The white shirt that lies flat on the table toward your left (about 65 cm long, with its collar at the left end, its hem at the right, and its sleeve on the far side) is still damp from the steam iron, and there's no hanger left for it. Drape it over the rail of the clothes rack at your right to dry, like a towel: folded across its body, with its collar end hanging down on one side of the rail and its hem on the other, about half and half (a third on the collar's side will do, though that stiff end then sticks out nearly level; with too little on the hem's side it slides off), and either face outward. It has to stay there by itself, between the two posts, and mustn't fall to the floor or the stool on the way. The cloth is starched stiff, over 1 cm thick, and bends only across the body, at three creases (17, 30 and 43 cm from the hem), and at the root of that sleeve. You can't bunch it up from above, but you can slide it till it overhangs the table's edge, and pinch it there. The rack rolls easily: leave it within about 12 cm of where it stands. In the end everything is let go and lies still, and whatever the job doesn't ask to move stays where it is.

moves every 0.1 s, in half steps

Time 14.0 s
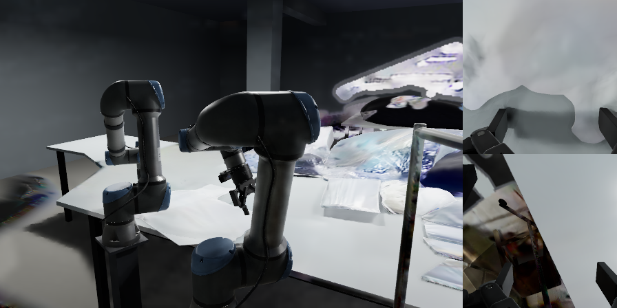C514 R519624527540589479570485570081 L383669673500600500444500417088

R435540494459438490494 L568500508500510500500
R439534493458440489494 L568500508500510500500
R439532493458440489500 L568498508500512500500
R443526491457440486500 L567500505500512500500
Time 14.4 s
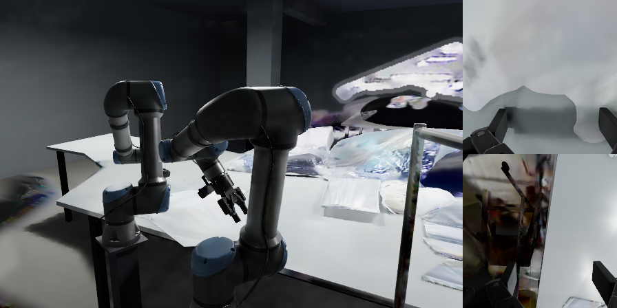C514 R507630526555580475538503592075 L395669674500600500438500421088

R446524490458440485500 L567500502500512500500
R449522487457442484500 L568500498500510500500
R449520487457442484500 L568500495500510500500
R452516487457442481500 L565500486500508500500
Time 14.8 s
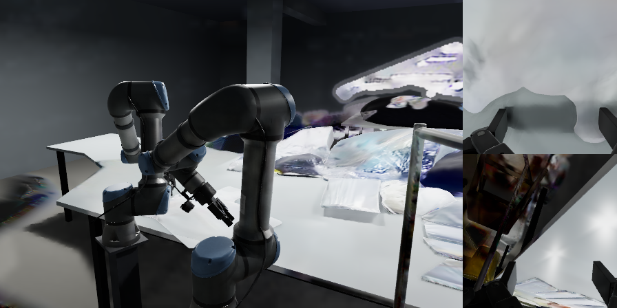C514 R498633524571567478504527596075 L407669673500600500433500426088

R454512487457442481500 L563500479500506500500
R457508486458444479494 L557498466
R457502486456446478494 L554498461
R456500491459446475493 L551498456
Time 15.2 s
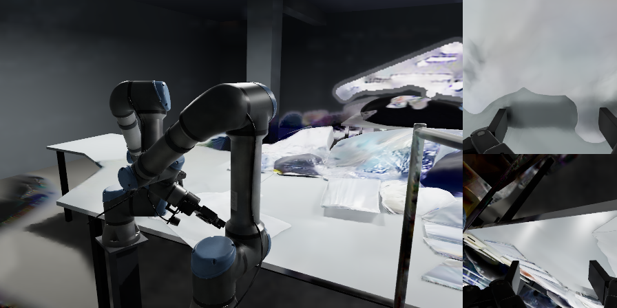C514 R490635522585552490478553582069 L418669667500600500432500427088

R455500492457446474500 L551498456
R451506497457446471500 L550498453
R449510500457448468500 L549498452
R442522505459448465500 L549498452
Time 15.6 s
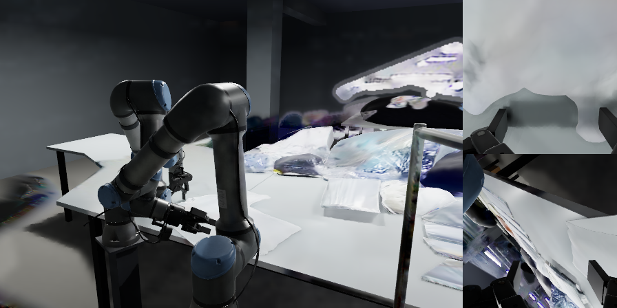C514 R481636521593535508467577555068 L427669659500600500432500427088

R438530507459450465500 L547498453
R431544506460450463500 L549498455
R429550505462452462500 L549500455
R422570504462452457495 L541498461
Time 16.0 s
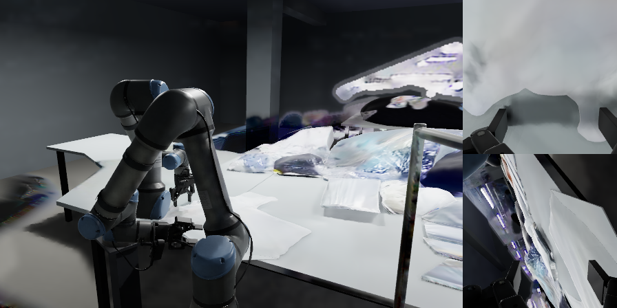C514 R469643523594518531474594524067 L435669651500600500432500427088

R418582504465452454495 L533500468
R423594503471460459495 L517498482
R432594502478468467500 L506500492
R453576501485480478500 L500498500
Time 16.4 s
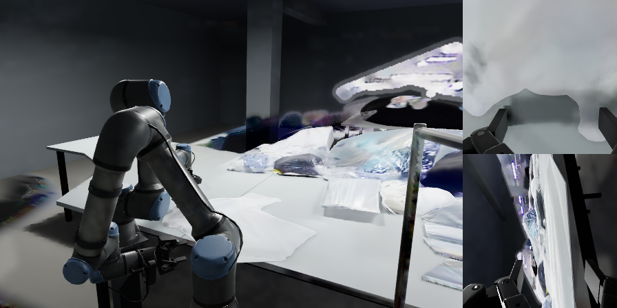C514 R456659523586503550495600503063 L438669647500600500432500427088

R466556501489486481500
R484526500495492491500
R492512501
hold
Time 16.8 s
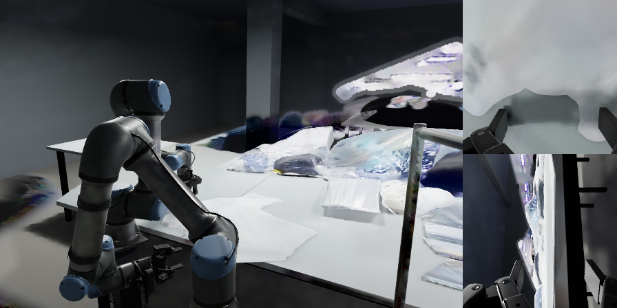C514 R453665523584500554501600500063 L438669647500600500432500427088

hold
hold
R515500504 L496480505
R531502507500498500500 L494462508
R560502515500494500492 L486430517
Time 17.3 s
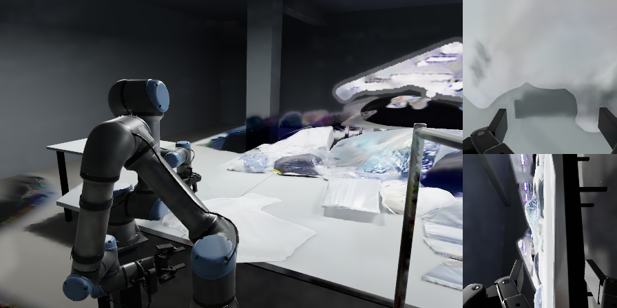C514 R456665524583500555501600500062 L438665648500600500432500427088

R575502519500492500492 L480412522
R586500527502490501488 L466386539
R583500530502490501495 L457376550
R581500536500490500491 L444376570
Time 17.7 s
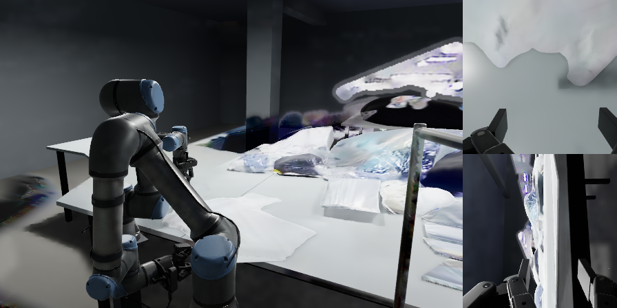C514 R470665529580500560500600500050 L432645655500600500432500427088

R580500538500490500495 L438384578
R568500539500490500492 L428402593
R560500537500490500500 L424414598
R540500530500494500495 L427438595
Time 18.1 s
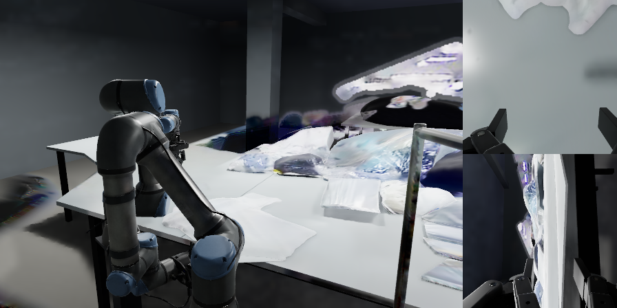C514 R481665535576500565500600500042 L421629669500600500432500427088

R531500522 L433452587
R514500511 L448472566
R509500505 L459480552
R502500501500498500460 L480492525
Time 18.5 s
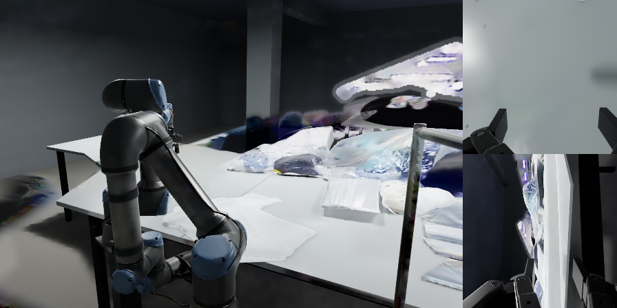C514 R485665538575500566500600500039 L410622683500600500432500427088

R503500500500498500460 L492496514
R500500500500500500462
R500500500500500500478
R500500500500500500486
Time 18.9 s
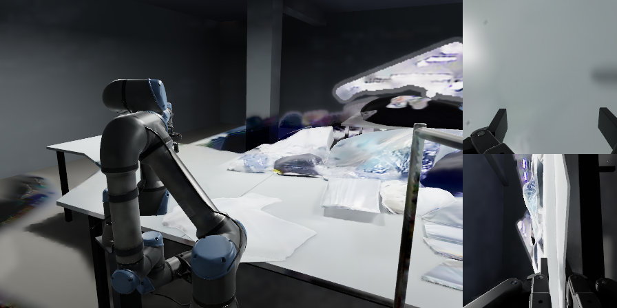C514 R485665538575500566500600500014 L410622683500600500432500427088

R501500498500500500486
R500500500500500500486
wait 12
R500488500
R500474500
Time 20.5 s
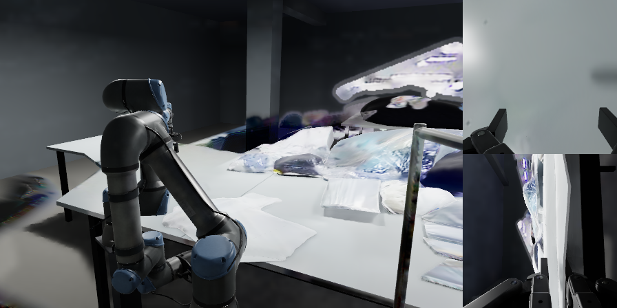C514 R485664538575500566500600500014 L410622684500600500432500427088

R498442499
R498422499
R509388505
R520370513
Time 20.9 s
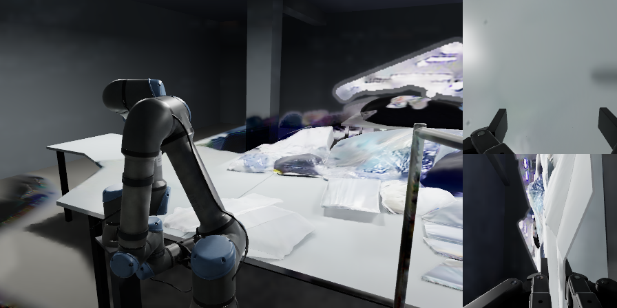C514 R486649538575500566501600500014 L410622684500600500432500427088

R538344523500502500490
R546334526500504500490
R553324524499508502490
R553324520500512503490
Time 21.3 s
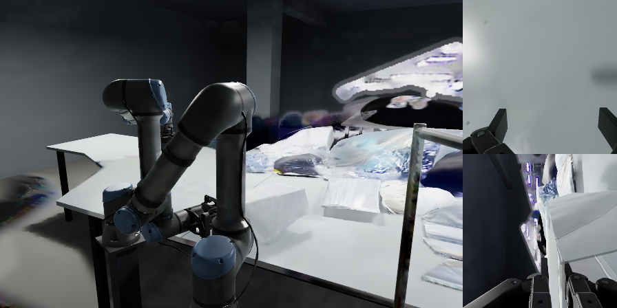C514 R494619542577500563500600500014 L410622684500600500432500427088

R558324513502516501490
R562326509500518500490
R570328499500524500490
R575330493500528500490
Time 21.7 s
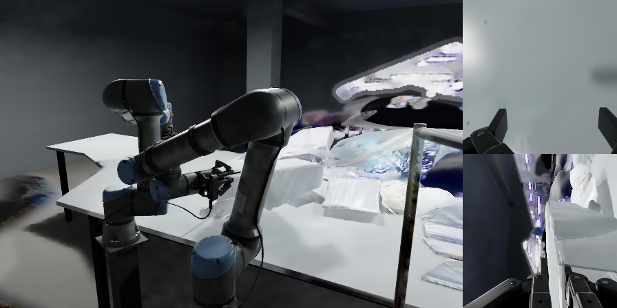C514 R506587543585500553500600500014 L410622684500600500432500427088

R591340483502538497490
R604350475502544497490
R619364467502552494490
R622372462501552493490
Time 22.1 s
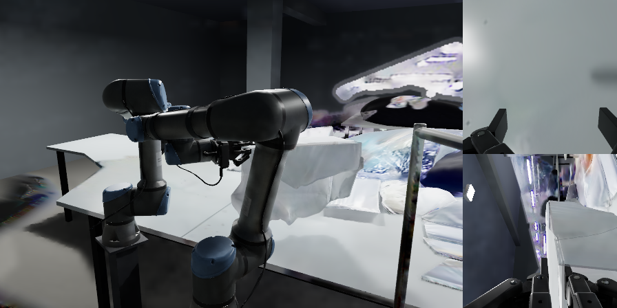C514 R525560539596497528503600501014 L410622684500600500432500427088

R623374455500552490490
R620370450500552487490
R617368443500552484490
R617368437498552483490
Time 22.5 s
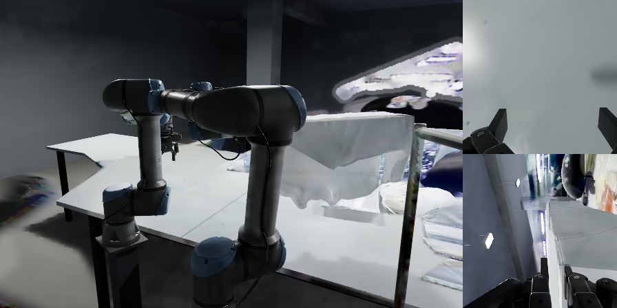C514 R547537529599489496511599498014 L410622684500600500432500427088

R617374427497550485490
R618378423496550486490
R618388413496550489490
R617392404496550492490
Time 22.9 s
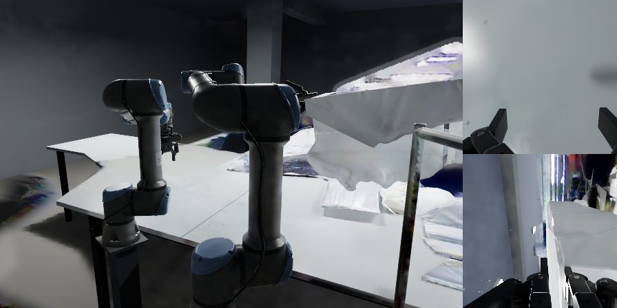C514 R568515515592481466517598491014 L410622684500600500432500427088

R612396395495548493490
R607396388495546493490
R600402381497546495490
R597406372497546495490
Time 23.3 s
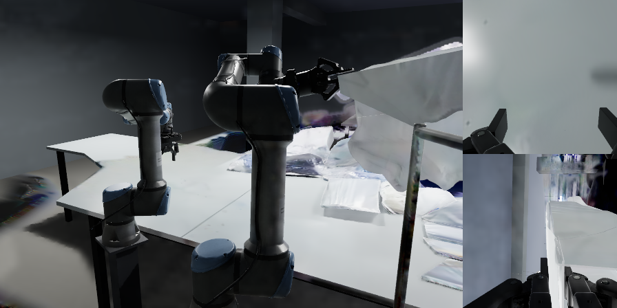C514 R587497494577476441517597484014 L410622684500600500432500427088

R588424361497548498490
R586440351497550498490
R565468335498550499490
R548486324498548499490
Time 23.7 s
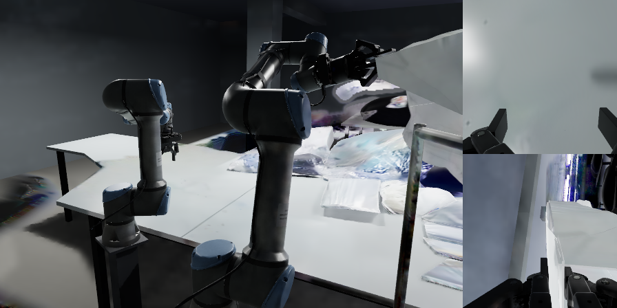C514 R601487466555475421513597478014 L410622684500600500432500427088

R522500318502546501490
R512502315503546502490
R496502325506542502490
R489504335506540502490
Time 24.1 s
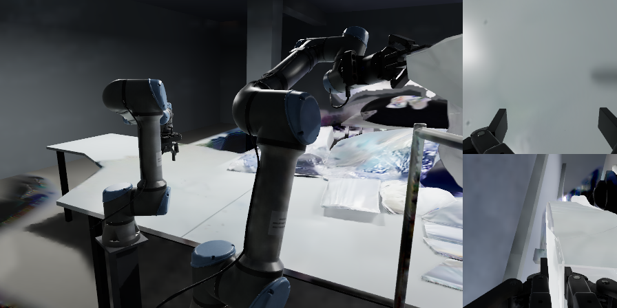C514 R603488433531477408505597477014 L410622684500600500432500427088

R480504364507532501490
R478504383507528501490
R481504421504520501490
R483500438503516500490
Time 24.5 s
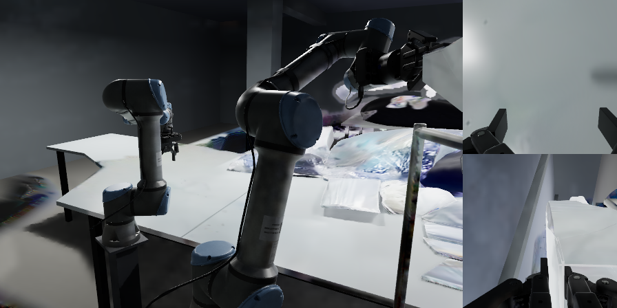C514 R600488414516480403501598480014 L410622684500600500432500427088

R491500470502508501490
R496500486
hold
hold
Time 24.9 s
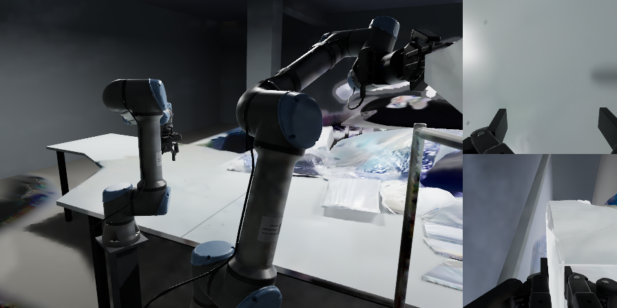C514 R599489411513481403500598481014 L410622684500600500432500427088

hold
R494514501501500498490
R490532503504500498490
R480560499507500501490
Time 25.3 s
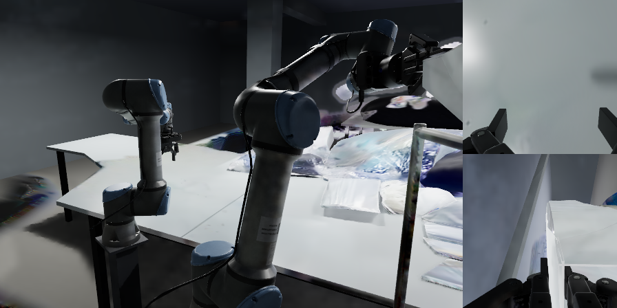C514 R598492411513483402501598482014 L410622684500600500432500427088

R474576500510500500490
R466596498512500502490
R462604500516500500490
R456608498517500501490
